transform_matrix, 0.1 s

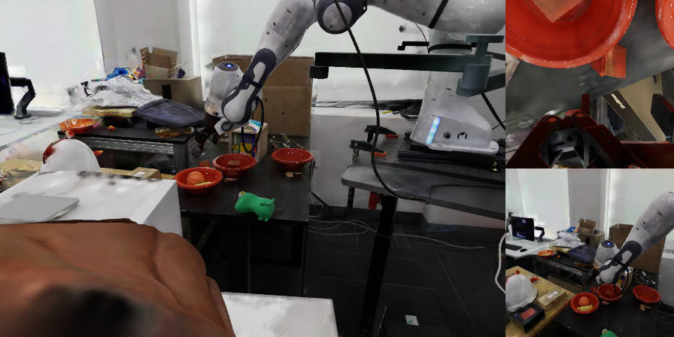R 764 98 122, 39 -17 -90, 27 96 -6, 62. Camera 5 1104 558, 45 -80 -39, -87 -49 0
matrix: -0.878 0.274 0.392 0.764 0.223 0.960 -0.171 0.098 -0.423 -0.063 -0.904 0.122; gripper: 0.062

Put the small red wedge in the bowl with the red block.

matrix: -0.877 0.274 0.394 0.773 0.207 0.957 -0.205 0.104 -0.433 -0.098 -0.896 0.111; gripper: 0.061
